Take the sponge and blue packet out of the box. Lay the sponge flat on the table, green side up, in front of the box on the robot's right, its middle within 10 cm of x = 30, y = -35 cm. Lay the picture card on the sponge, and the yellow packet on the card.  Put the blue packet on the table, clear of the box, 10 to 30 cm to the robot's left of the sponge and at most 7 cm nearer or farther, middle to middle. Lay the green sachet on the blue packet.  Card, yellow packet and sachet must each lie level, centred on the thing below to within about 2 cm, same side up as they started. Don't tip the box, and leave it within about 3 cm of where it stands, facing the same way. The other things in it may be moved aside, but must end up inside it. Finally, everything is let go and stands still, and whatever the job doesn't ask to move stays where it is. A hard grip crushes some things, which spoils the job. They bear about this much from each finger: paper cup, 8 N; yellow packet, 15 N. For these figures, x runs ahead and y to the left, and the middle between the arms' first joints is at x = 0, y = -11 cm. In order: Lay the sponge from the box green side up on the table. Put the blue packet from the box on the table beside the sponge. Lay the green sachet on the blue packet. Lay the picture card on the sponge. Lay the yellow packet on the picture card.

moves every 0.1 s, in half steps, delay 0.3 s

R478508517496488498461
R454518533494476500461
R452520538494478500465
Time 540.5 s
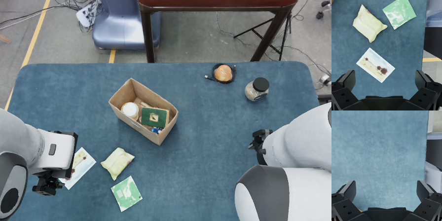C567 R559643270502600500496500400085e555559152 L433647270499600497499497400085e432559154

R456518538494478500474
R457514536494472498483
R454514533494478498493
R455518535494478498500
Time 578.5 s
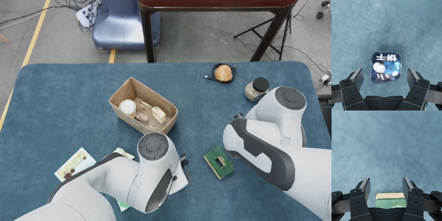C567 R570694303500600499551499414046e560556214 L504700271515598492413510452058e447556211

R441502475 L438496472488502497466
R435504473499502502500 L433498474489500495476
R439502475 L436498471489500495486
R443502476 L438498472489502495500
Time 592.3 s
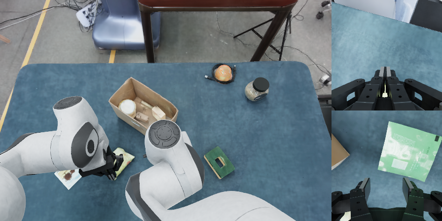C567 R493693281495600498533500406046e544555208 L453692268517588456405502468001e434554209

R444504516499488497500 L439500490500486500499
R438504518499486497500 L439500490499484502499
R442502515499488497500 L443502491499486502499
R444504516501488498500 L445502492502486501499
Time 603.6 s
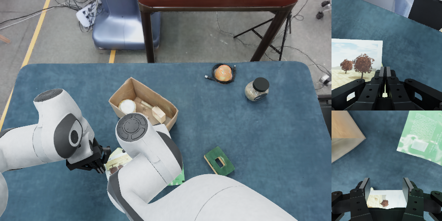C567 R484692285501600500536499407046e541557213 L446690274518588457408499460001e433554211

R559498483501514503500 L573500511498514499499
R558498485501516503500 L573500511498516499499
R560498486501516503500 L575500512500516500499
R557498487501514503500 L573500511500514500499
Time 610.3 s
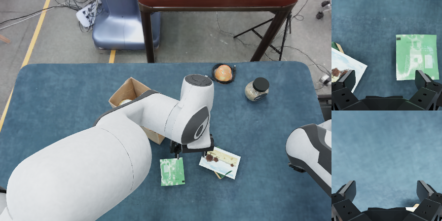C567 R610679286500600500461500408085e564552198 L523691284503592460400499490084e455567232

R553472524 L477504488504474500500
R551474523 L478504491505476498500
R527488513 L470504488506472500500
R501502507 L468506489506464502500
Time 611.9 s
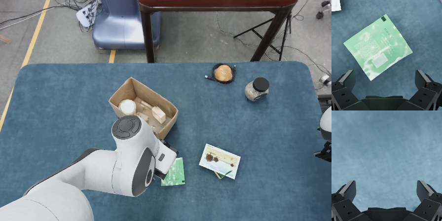C567 R626670293500600500461500408085e567553204 L495695277521597488452499412084e443555209

L459506505504464506500
L459506505501464507500
L459508505501464507500
L459508509501464507500
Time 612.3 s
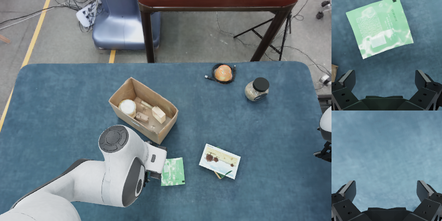C567 R626670293500600500461500408085e567553204 L487697277519598495478500402084e442554206

L458508508501464507500
L458508508501464507500
L459508511501464507500
L459508511499464508500
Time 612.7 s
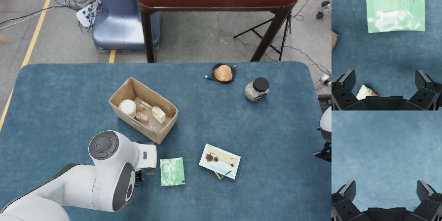C567 R626670293500600500461500408085e567553204 L478699278515599500505500400084e440553205

L458508513497464507500
L458510513498464506500
L457510515498462506500
L459512515497464507500
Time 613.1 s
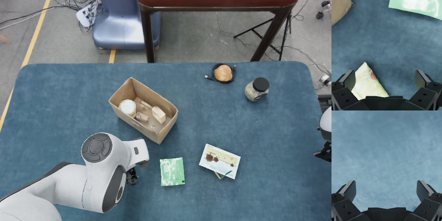C567 R626670293500600500461500408085e567553204 L469700279509600503532500405084e439553206

L463510517498468506500
L470510516498472506500
L474506511498478504500
L486504507499488502500
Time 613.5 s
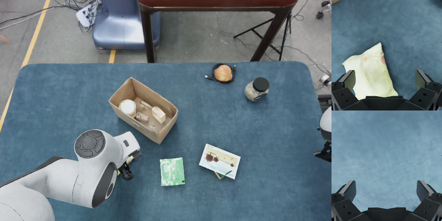C567 R626670293500600500461500408085e567553204 L461702282504600503556500417084e438554209

L489502506499490502500
L489504506497488501500
L486506507497488501500
L485504509499488502500
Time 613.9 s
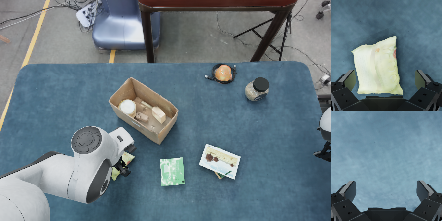C567 R626670293500600500461500408085e567553204 L456703283502600502567501426084e437554211

L486504507499488502500
L486504507499488502500
L491504507497494501500
L498502506
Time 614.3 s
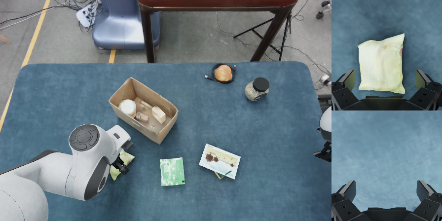C567 R626670293500600500461500408085e567553204 L454704284501600501574500432084e436554212

L503500503
hold
hold
hold
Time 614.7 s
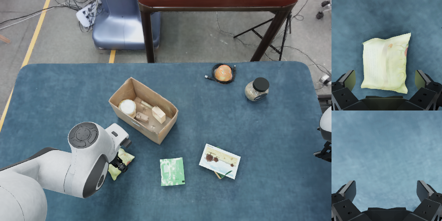C567 R626670293500600500461500408085e567553204 L452704285500600500576500435084e436555213

hold
L500522504
L499542508
L499554508
L498548506
L499534502
L499530502
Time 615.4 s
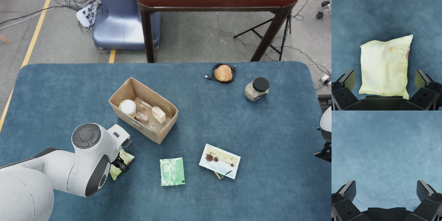C567 R626670293500600500461500408085e567553204 L452710286500600500576500435084e437557219

L499518502
L497506503
L497496501502500501489
L497496501502500501489
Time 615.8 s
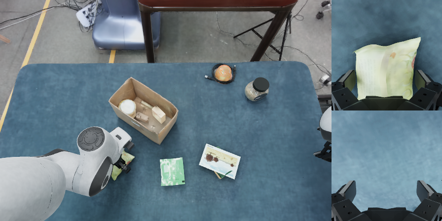C567 R626670293500600500461500408085e567553204 L452717286500600500576500435084e438560227

L498498499500500500492
hold
hold
hold
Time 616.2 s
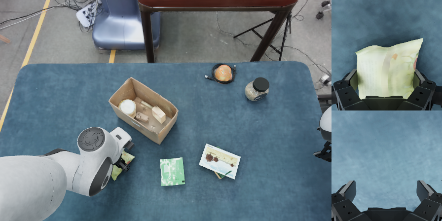C567 R626670293500600500461500408085e567553204 L452717286500600501576501435073e439561227

hold
hold
hold
hold
hold
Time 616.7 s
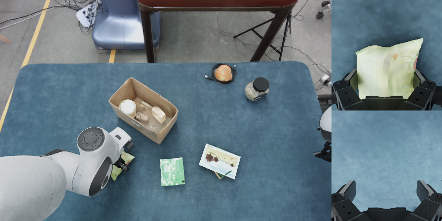C567 R626670293500600500461500408085e567553204 L452717286500600500576500435074e438561227

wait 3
L500490500
L500480500
L502458501
L501446498
L501430498
L499420497
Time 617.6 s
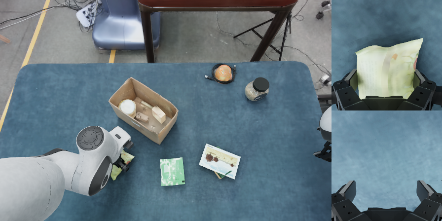C567 R626670293500600500461500408085e567553204 L452715286500600500576500435074e438559224

L499414497
L500414496
L500452496
L501486498
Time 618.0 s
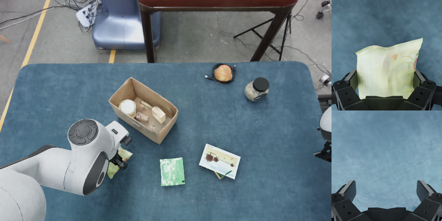C567 R626670293500600500461500408085e567553204 L452701286500600500576500435074e436554211

L500510500
L501504503
L501496503
hold
